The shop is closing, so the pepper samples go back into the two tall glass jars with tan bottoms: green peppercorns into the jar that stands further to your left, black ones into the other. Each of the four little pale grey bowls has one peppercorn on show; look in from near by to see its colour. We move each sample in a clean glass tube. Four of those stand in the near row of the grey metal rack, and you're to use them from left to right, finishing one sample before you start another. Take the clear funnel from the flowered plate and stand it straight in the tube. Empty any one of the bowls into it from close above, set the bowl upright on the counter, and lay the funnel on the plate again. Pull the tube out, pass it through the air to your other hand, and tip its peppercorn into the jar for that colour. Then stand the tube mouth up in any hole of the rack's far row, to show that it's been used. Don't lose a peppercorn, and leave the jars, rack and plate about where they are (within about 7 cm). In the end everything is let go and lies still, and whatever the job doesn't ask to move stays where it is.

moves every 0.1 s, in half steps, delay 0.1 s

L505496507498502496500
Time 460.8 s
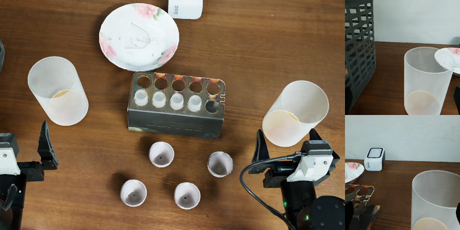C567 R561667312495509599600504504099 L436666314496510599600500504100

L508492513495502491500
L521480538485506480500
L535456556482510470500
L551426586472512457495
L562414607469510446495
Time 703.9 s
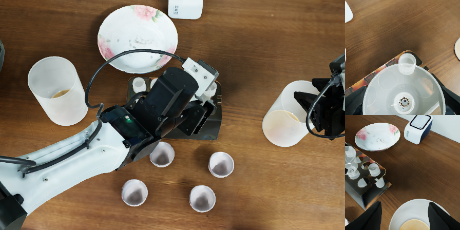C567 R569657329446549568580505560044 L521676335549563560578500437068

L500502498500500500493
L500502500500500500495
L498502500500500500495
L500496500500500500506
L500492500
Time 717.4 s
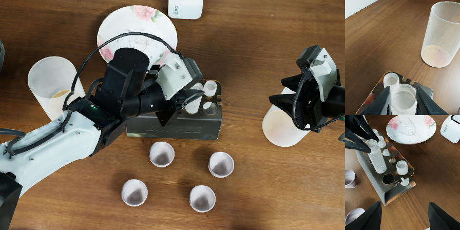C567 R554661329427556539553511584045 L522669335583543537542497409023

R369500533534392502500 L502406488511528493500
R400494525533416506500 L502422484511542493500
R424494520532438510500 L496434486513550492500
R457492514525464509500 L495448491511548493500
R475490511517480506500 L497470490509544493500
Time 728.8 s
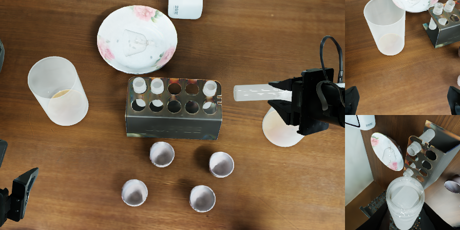C567 R549652324451571550513563423029 L441655292527564572594499465087

R442506503553426382500
R443506511562428383500
R444506515568430384500
R448516517572440384500
R455534514571448380500
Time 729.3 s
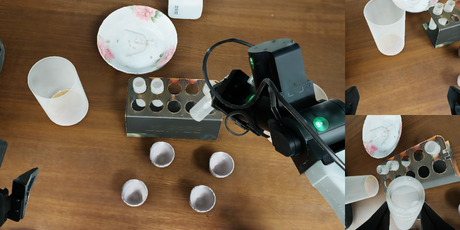C567 R525652324468576557582552476029 L441655292527564572594499465087

R468544518569462382500
R479548525569474382500
R497546523559488398500
R510540519551498409500
R524526513538506435500
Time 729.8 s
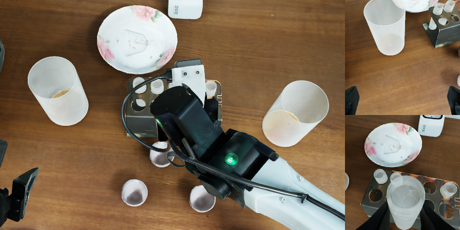C567 R508660327486559580598500518029 L441655292527564572594499465087

R529518506526508452500
R532508500516510468500
R528504498513510476500
R526504495510508481500
R524506495508508485500
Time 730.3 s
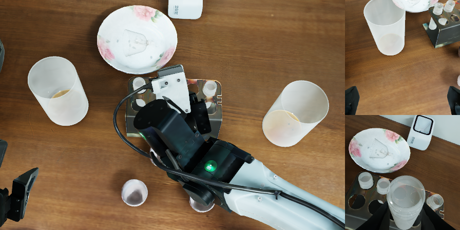C567 R508662329495551586596479518029 L441655292527564572594499465087

R521508493506508485500
R521508493506508487500
R520504495507508489500
R516500500505506491500
R510496501505504495500
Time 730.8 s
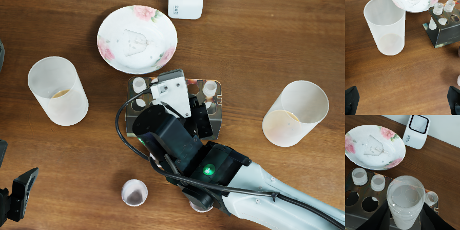C567 R510664328500550587595474516029 L441655292527564572594499465087

R506496501
hold
hold
hold
R498496500
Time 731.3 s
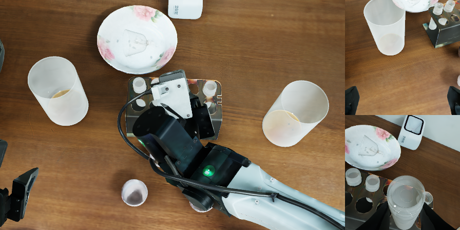C567 R511663328502548588595472514029 L441655292527564572594499465087

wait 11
R497502508
R496502517
R495510539498498498500
R494516561
R494528575495500495500
R488526576
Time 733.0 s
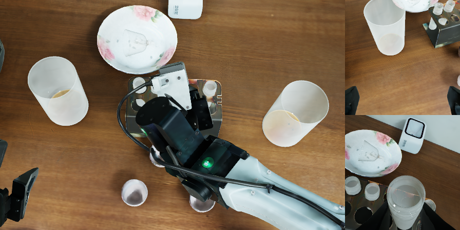C567 R511664334501547588595473514029 L441655292527564572594499465087

R485530556
R487534538
R487538522
R492542513
R499544508496502497500
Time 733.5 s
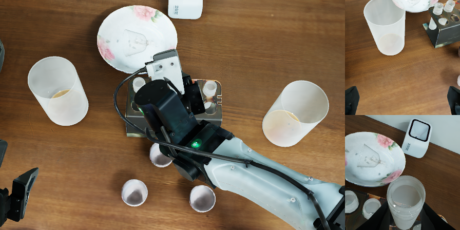C567 R508669342499547588595474514029 L441655292527564572594499465087

R502546502495502495500
R506542499493502493500
R508534501493504493500
R508528501495504495500
R508528501495504495500
